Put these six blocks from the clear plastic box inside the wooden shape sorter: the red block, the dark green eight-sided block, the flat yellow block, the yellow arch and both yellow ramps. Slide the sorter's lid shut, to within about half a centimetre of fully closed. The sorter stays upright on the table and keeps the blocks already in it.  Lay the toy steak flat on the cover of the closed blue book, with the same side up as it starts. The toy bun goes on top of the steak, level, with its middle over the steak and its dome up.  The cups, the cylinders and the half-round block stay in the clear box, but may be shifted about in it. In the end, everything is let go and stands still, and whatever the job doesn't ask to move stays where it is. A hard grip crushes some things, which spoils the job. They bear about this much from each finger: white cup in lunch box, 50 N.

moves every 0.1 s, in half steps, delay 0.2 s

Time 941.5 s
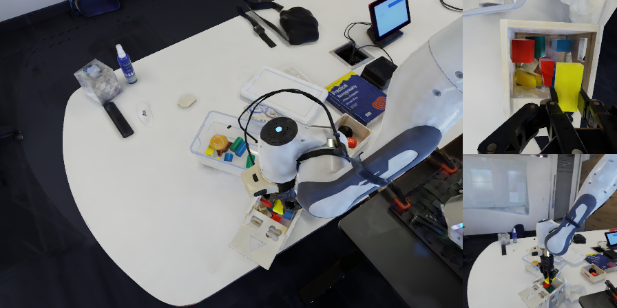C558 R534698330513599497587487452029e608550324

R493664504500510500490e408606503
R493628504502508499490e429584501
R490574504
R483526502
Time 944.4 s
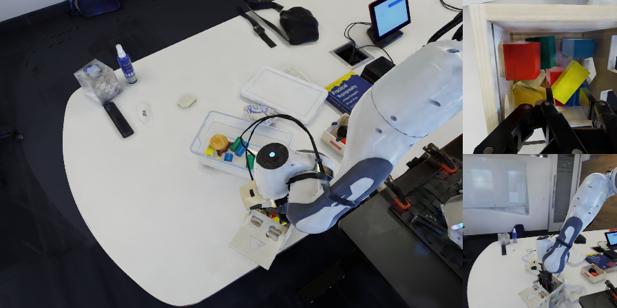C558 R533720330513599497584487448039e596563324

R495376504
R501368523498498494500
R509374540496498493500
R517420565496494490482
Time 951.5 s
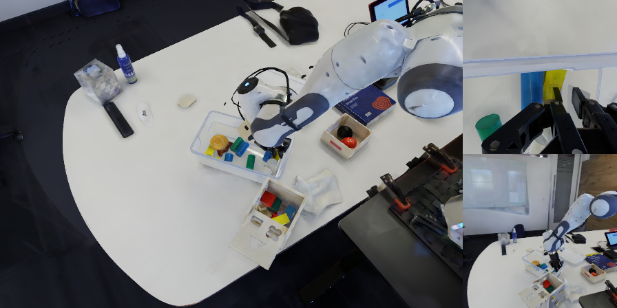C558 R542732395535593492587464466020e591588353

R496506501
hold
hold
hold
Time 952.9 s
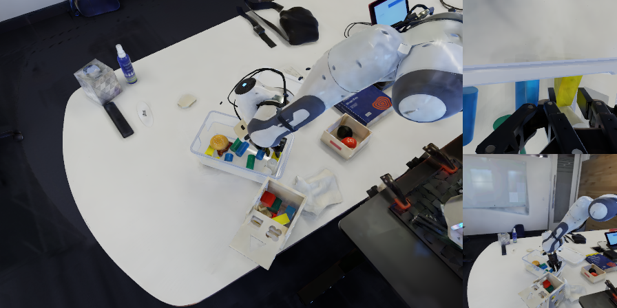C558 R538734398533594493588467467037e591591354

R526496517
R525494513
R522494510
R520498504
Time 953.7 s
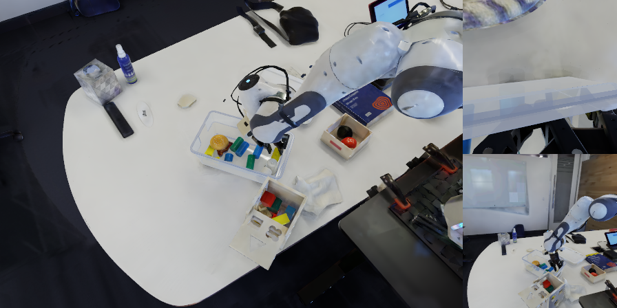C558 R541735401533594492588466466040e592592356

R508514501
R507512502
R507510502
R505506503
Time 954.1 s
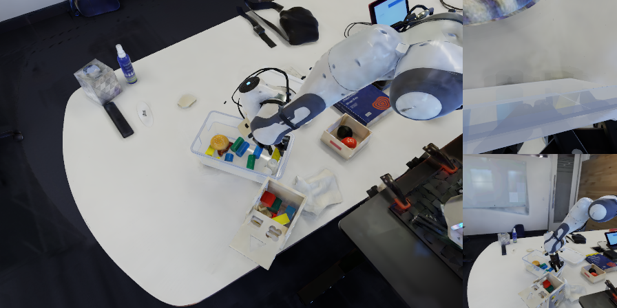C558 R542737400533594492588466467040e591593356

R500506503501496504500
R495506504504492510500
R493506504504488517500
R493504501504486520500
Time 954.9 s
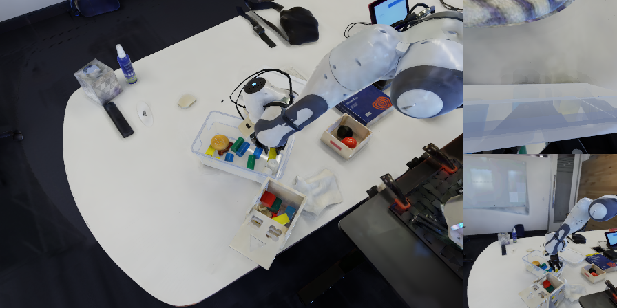C558 R538739403524597496593476472040e592592357

R515500487
R515500487
R515500487
R514498488
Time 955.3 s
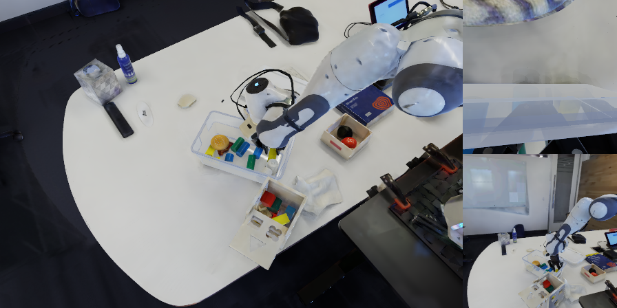C558 R538739403523597497593477473040e592591357

R512498490
R509498495
R506500500
R503500503
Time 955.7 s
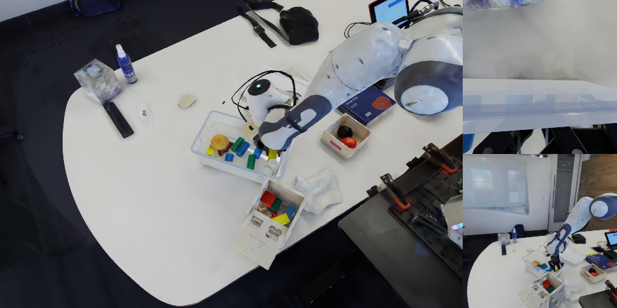C558 R540739401523597497594477474040e592590356

R501500504
R501500504
R501500504
R501500504
R501500504
R501500504
R501500504
R501500504
R501498504499502498460
R501498504499502498460
R501498504499502498464
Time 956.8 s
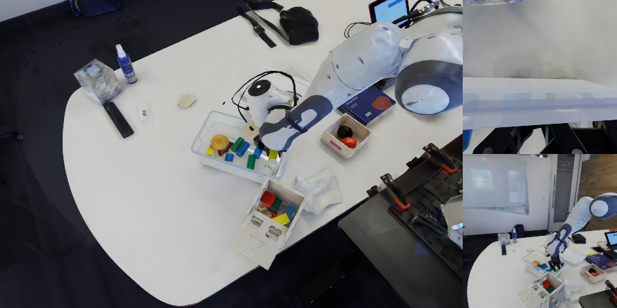C558 R540739401523597497594477474038e592589356

R498498504500500500468
R497498503500500500469
R495498504500500500469
R495498504
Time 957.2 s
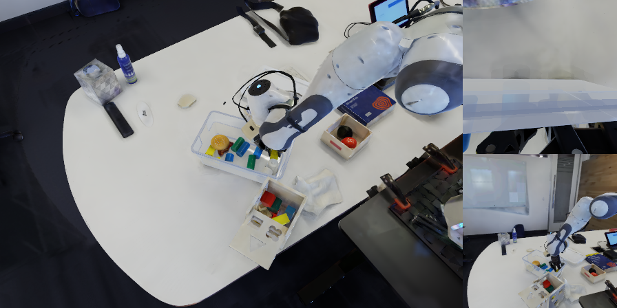C558 R541739401524597497593476473032e593589356

R494498502
R493498504
R491498502
R493498501
R494500500
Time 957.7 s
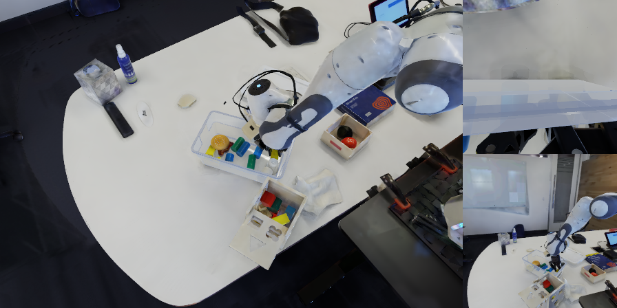C558 R541739401524597497593476473032e593589357

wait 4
R496480498
R494456500
R489410499
R486368499
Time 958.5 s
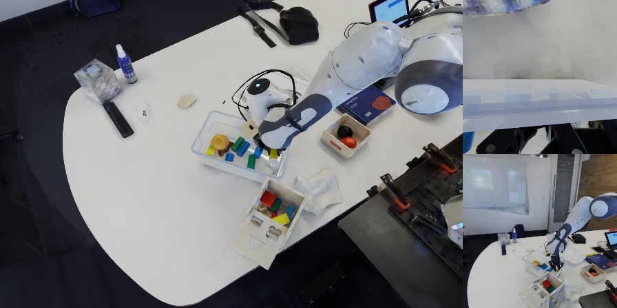C558 R540738401524597497593476473032e593589356

R486336496
R491320492
R502340472503508500490
R510366454504516502490
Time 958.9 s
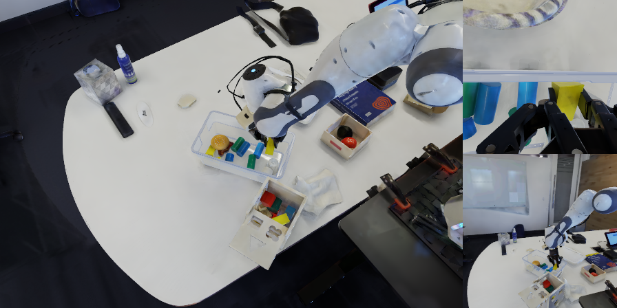C558 R535723403523597497593477473032e595582355

R518412426507530502490
R524446405508540503490
R525470391510546505490
R521480387511550509490
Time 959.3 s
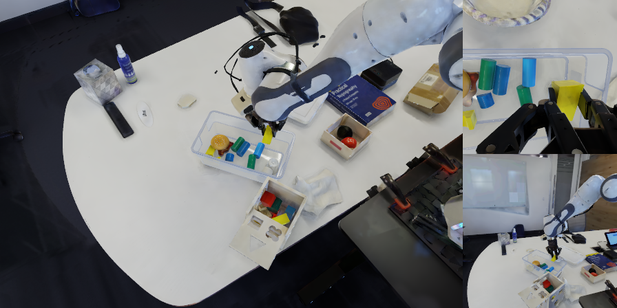C558 R532705399522598497591479464032e599569350

R519482388512554511490
R519480391510556512490
R519476394510556512490
R519474394509556513490
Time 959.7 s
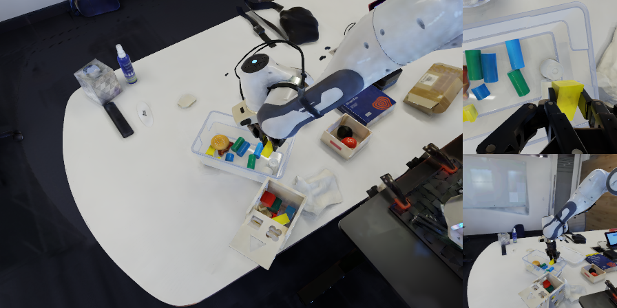C558 R532703384520598498580483443032e600563342

R519474396509556513490
R519474396508556512490
R520476398506556513490
R520476398506556513490
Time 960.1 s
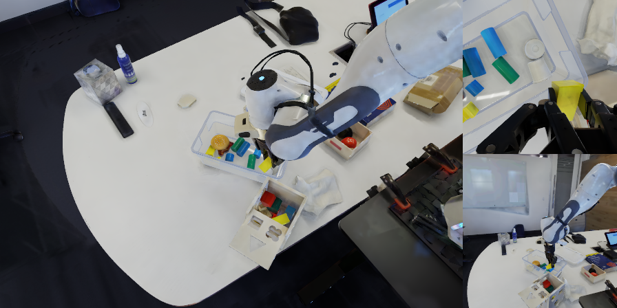C558 R531702371516599499565489425032e601559335

R520476401506556513490
R521478408505552512490
R521478429504542510490
R521480442502536509490
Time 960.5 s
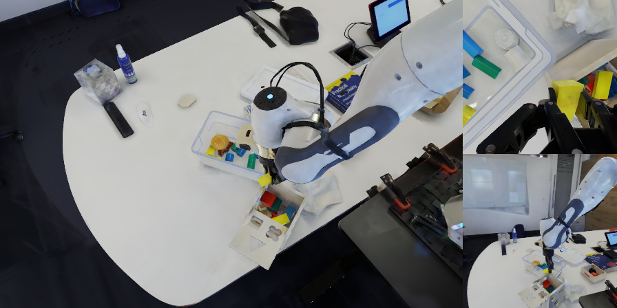C558 R530701354511599500541495409032e603555326

R522482455502532509490
R521484460502530509490
R519484465499526508490
R519484467499522508490
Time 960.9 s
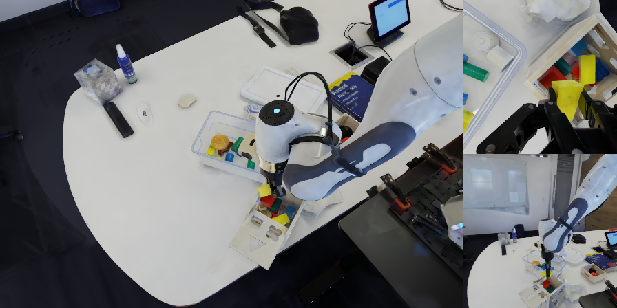C558 R530700345508600500525498403032e605553321

R519486479500516506490
R520486480500514506490
R518486481500514506490
R519486479500514506490
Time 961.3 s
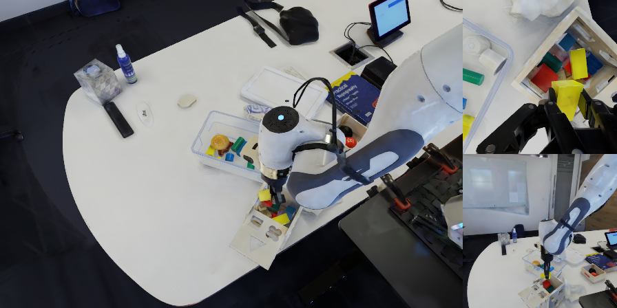C558 R530699341507600500516499401032e606552319

R519486476500516506490
R520486480500514506490
R519488486500510506490
R520488493500506506490
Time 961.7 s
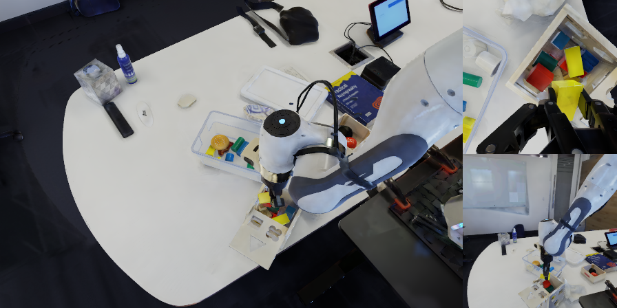C558 R530699338506600501511500401032e606551318

R520488496498506504490
R519488497498506504490
R519488497498506504490
R517488496
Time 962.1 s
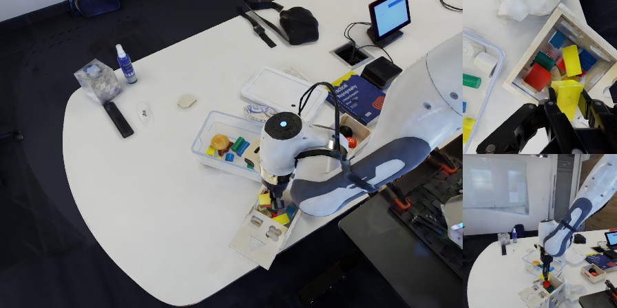C558 R530699337505600501510500400032e607551317

R515492495
R510496496
R504498499
hold
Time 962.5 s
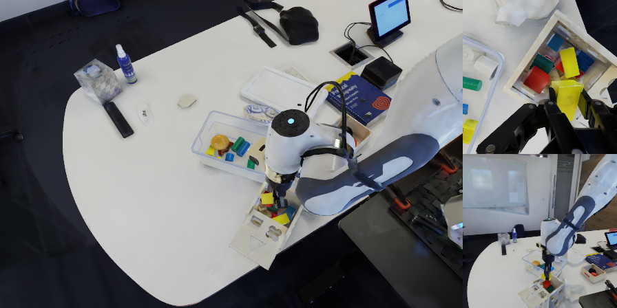C558 R532698337504600500508500400032e609549317

R497504503
R496504501
R496504501
R496504501
R496504501
R496504501
R496504501
R496504501
R493528498e479518494
R490580498501496502490e447552482
R490630501501494502490e418586470
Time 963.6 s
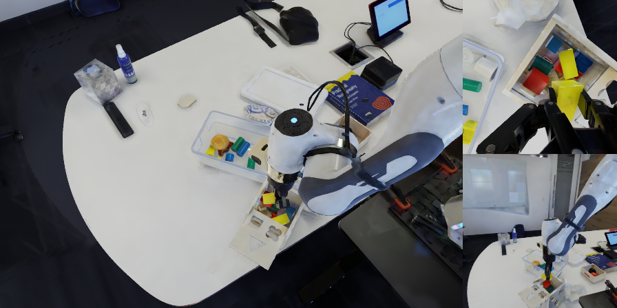C558 R533697337504600500507500400032e609549317

R494642505504492502490e413596467
R494610508504492499490e431578475
R489566509504494499490
R484524506
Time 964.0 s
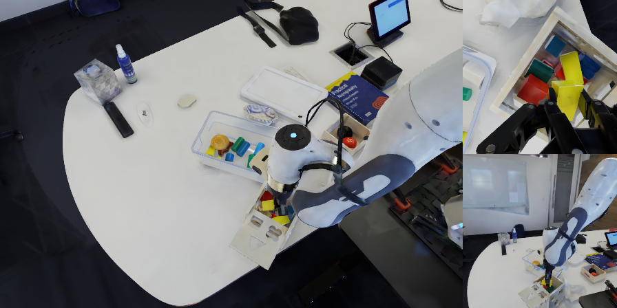C558 R533711336503600500507500400032e602556314

R483500504
R487492503
R493494501
hold
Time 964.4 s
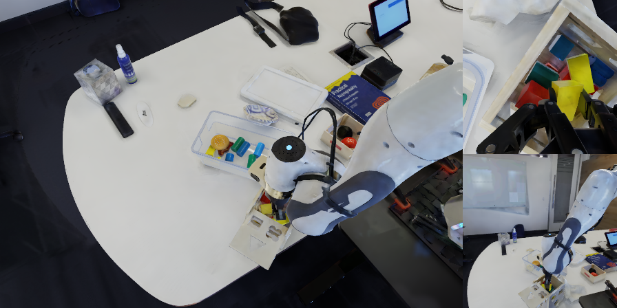C558 R533717337503600502508502400032e597562312

hold
hold
hold
hold
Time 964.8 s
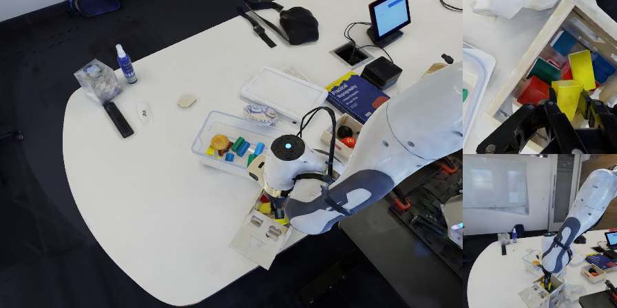C558 R531717337502600502510502400032e597562312

hold
R502498499500500500514
R500498500498500501510
R500498500498500501510
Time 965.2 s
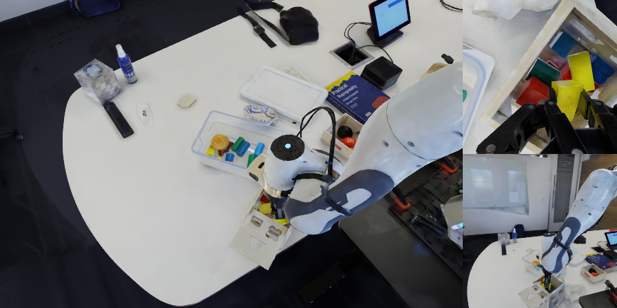C558 R532717337503600502510502400032e597562312

hold
hold
hold
hold
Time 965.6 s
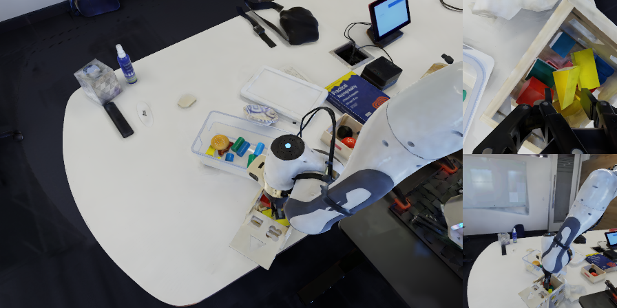C558 R532717337503600502510501400041e597562312

R500476500
R500456500
R497422503500498500500
R501394507502494499500
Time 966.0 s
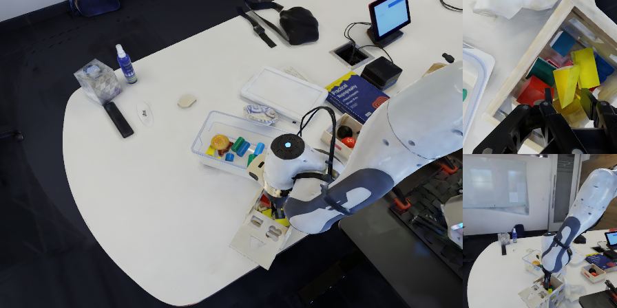C558 R531716337502600501510501400041e598561312

R491404523503482500491
R485424537501472502491
R475462556503462503494
R465492573505456503500
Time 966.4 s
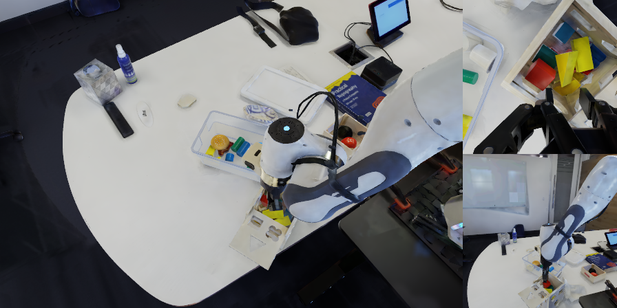C558 R528705338501600501512501401039e603555313

R470508557504466502500
R459518557504464502500
R448524559505458503500
R453526546507466502500
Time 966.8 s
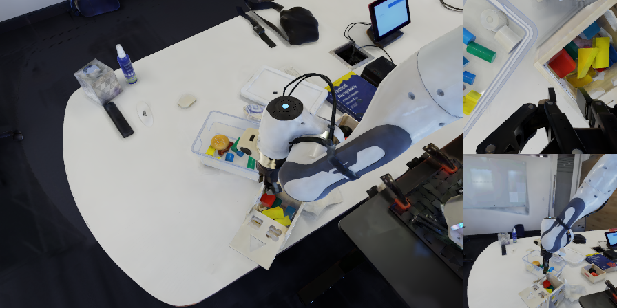C558 R523698348497600501532502405032e604553318

R447528554507464502500
R441530560508458503500
R448526547505466503500
R444528557507464505500
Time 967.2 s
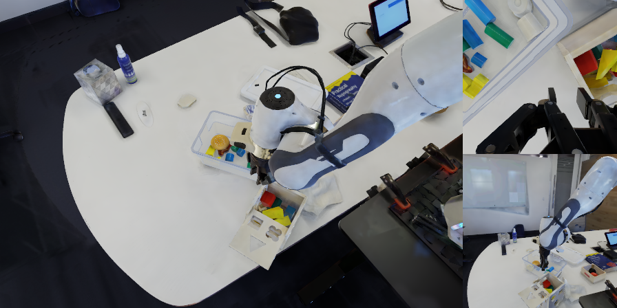C558 R518699355494600501548504412032e602556323

R438528562508458503500
R447526549508466503500
R444528554508464503500
R439530558508460503500
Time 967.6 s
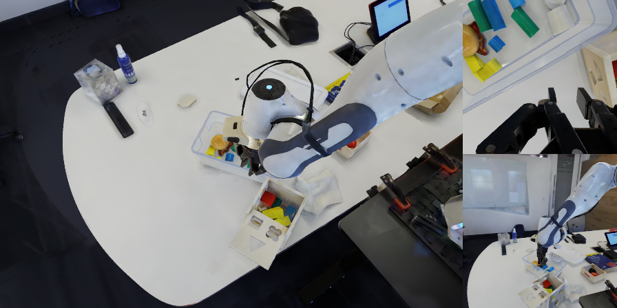C558 R511700364491600502563507423032e599560328

R447528546507466502500
R442530555508464503500
R438530559508460503500
R447528546507466502500
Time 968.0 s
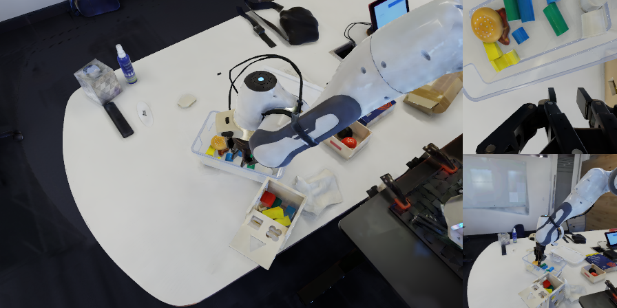C558 R505700370488599503574511434032e597564333

R444530551507464502500
R444530551508464503500
R447528546508468503500
R450530543507470502500
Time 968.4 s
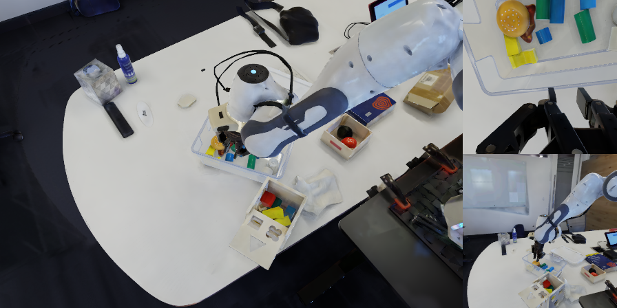C558 R499701378485599503584515448032e595569338

R455528537507472502500
R458528531506476500500
R461526526506478500500
R466526522506482500500
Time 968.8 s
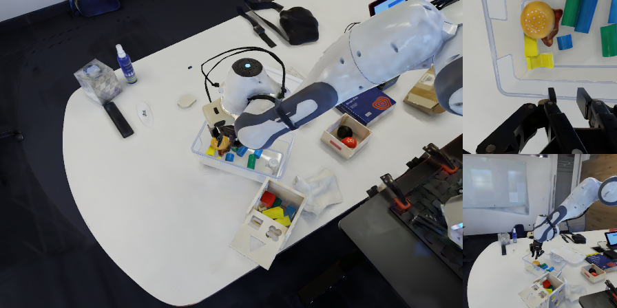C558 R493702385482598504591518462032e593574343

R472524514504486499500
R476524513504488499500
R478524511504488499500
R476524513504488499500
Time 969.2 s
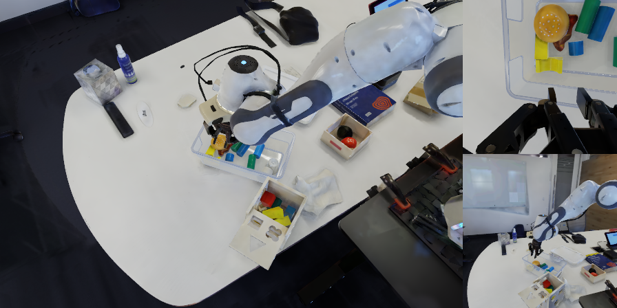C558 R489703389480598504593520470032e592577345

R476524513504488499500
R479522510503490500500
R484522506503494500500
R489522502
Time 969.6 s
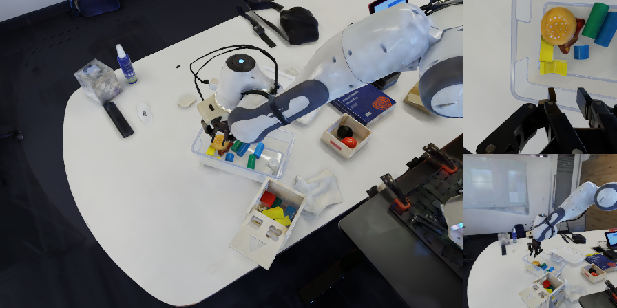C558 R487703391480598504595521475032e592579347

R490522498
R489520496
R490520498
R492518499
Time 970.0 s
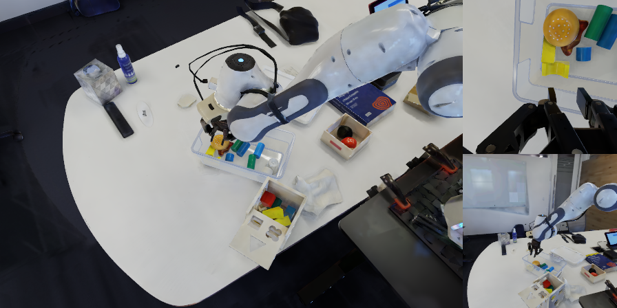C558 R487704392479598504595521476032e592580347

R493514501
R496508501
hold
hold
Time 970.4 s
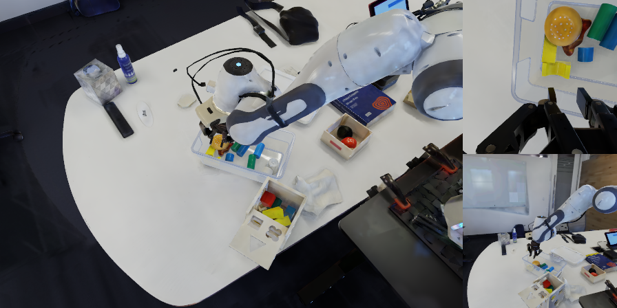C558 R486706392480598505595521478032e591582348

R500496500
R502496499
hold
hold
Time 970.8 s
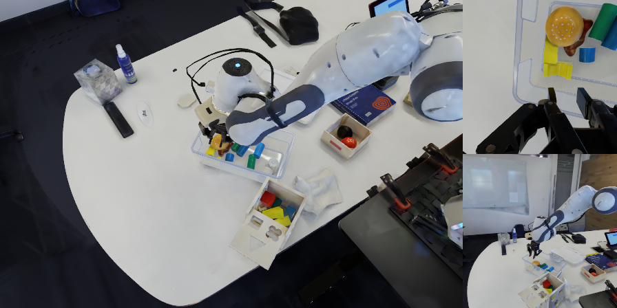C558 R485706392480598505595521478032e591583348

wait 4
R504516499
R506536498
R507564499
R508590501
R503584503
R498586504
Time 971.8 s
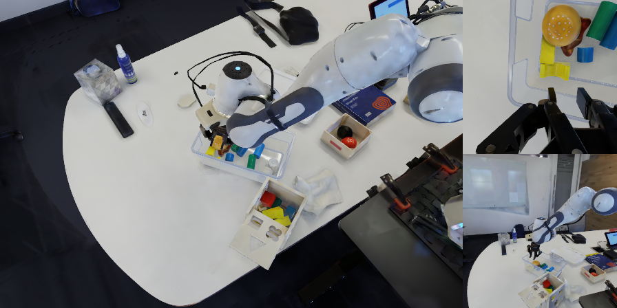C558 R487710391481598504595520477032e590585348

R492578507
R488572508
R487554509
R485548510
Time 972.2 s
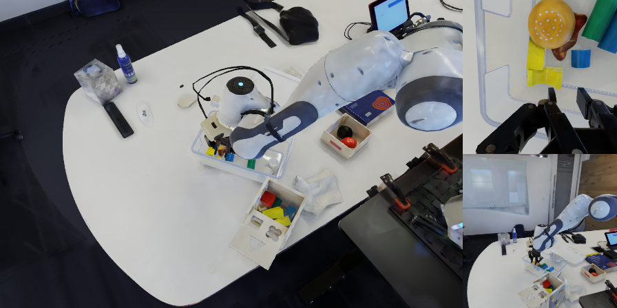C558 R489722390481598504595519477032e588592349

R485540510
R484536509
R485534507
R485526507
